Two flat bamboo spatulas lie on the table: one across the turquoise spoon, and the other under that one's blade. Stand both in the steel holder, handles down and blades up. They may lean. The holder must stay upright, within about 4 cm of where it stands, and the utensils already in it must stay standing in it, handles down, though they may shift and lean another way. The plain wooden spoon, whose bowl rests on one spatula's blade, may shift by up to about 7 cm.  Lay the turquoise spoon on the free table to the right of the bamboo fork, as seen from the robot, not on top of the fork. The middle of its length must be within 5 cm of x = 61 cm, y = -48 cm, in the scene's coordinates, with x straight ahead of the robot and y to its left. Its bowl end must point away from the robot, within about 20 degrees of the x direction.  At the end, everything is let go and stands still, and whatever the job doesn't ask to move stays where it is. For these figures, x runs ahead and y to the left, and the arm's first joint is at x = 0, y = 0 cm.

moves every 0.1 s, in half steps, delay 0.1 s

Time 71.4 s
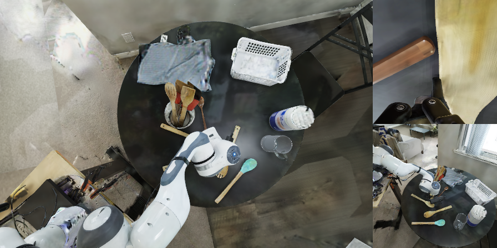C585 R513750249468594513463500407052e450626180

R486400481498498494490
R503368470495502486490
R511348464493504483490
R509340465490506477490
R505340469489506472490
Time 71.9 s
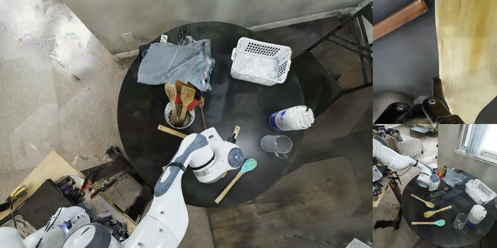C585 R514731246472595511465501406052e448609176

R500342479486504467490
R497342484485504465490
R493342493484502461490
R496340498484502458490
R497342508484502452490
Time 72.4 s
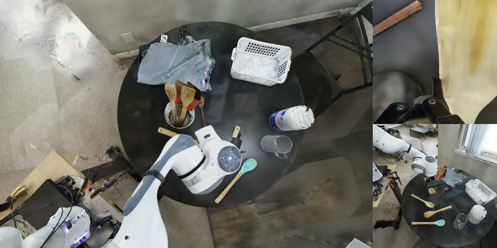C585 R515702243490599503465500406052e437583174

R497344518486500448490
R496356528486500445490
R495366534486500443490
R495380539488500441490
R493390546489498443490
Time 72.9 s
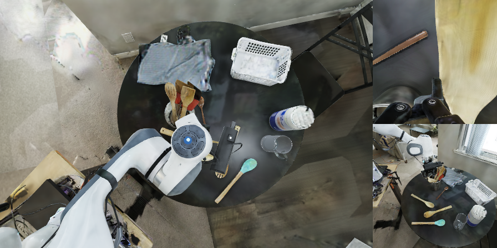C585 R514676246521598492468499405052e420565176

R490402552492498443490
R488412556493496444490
R485422561495496443490
R481430565495496443490
R476440569496496445490
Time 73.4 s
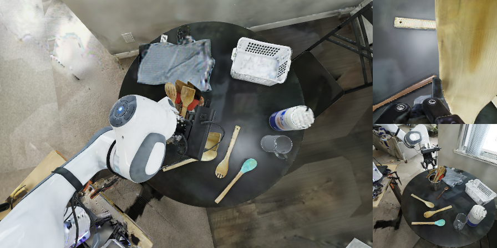C585 R512661252553583484471499404052e407558180

R473446569495496446490
R472454565493498447490
R475458562494500451490
R480464555497500460490
R486472550499500466490
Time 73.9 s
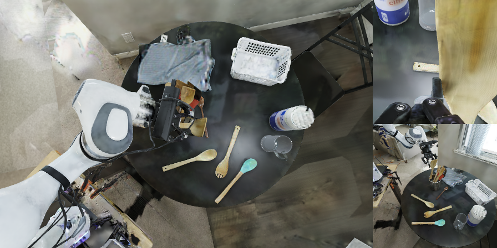C585 R505654262577561481476500403052e401557185

R492478545500500470490
R495486542502500475490
R495492542503502479490
R498494540502502485490
R498496540502502485490
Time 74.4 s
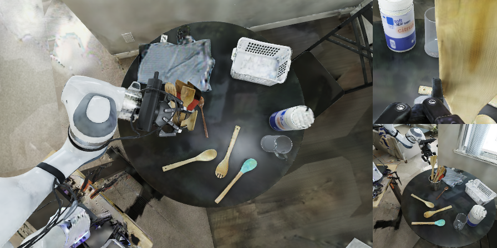C585 R502651265586548480478500403052e399557188

R499496541504500483490
R497496542503500482490
R499498541504500486490
R501498537505502490490
R505498533506502492490
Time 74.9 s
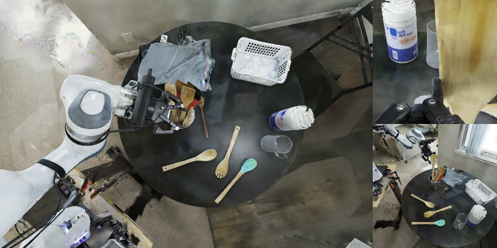C585 R500651267589541480478499402052e399558190

R508496530507502493490
R508496530507502493490
R508496530507502496490
R507498529506502498490
R507498523
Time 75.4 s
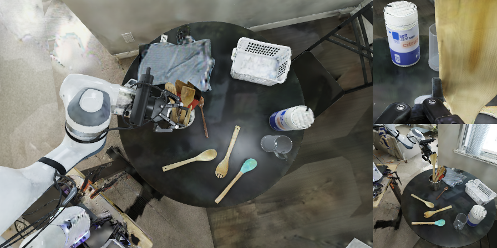C585 R500651269590539480478501403052e399559191

R505500514
R504502504
hold
R499500496
R497498497
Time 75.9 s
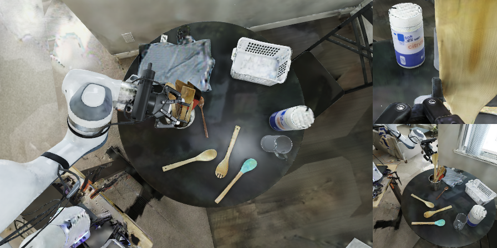C585 R501651272590539480477503403052e400560193

R496498496
R496498496
R496498496
R496498496
R496498496
R496498496
R496498496
R496498496
R496498496
R496498496
R497500497
R497500497
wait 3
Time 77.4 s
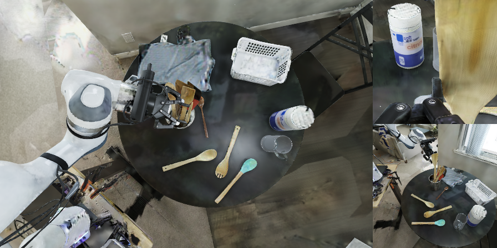C585 R501651271590539480477502403052e400560193

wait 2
R503528503
R504554504
R507582507
R511602512
R517610517
R521612521500498494490
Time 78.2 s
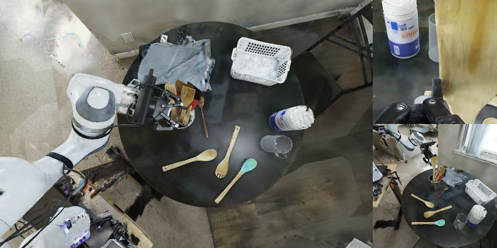C585 R500660270589541479476501403052e403562195

R524610524502498493490
R525604528502498493490
R525574528502498493490
R524566527502498493490
R522558528503498492490
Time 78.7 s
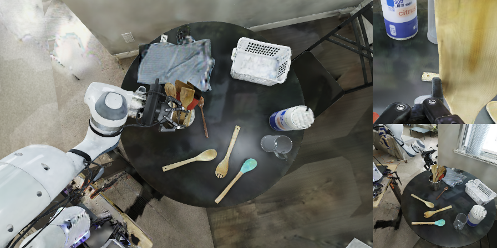C585 R501678270588542479476500403052e409570201

R521556530503498492490
R521554527503498492490
R520544525502498490490
R520536522502498490490
R519530521501498492490
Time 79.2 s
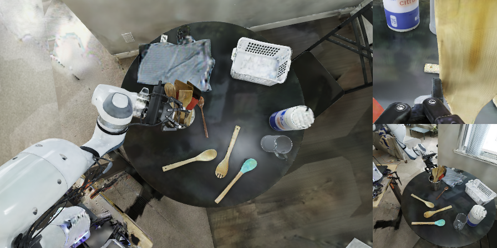C585 R501686271588542479477501403052e412574204

R519528521501498492490
R517526519501498492490
R519526518502498490490
R519528518502498490490
R517524517502498490490
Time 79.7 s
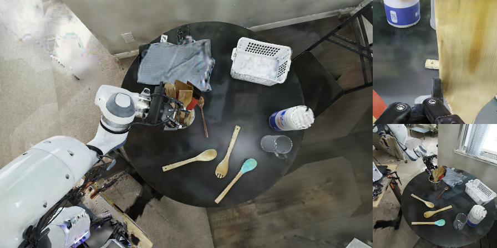C585 R502690271588542479477501403052e413577206

R516518518501498492490
R516512518501498492490
R516508518501498492490
R515506516501498492490
R513508515501498492490
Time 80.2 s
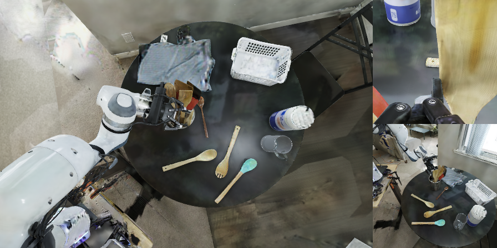C585 R502692272588542479477501403052e414578207

R512510513501498492490
R508508509
R505506506
hold
hold
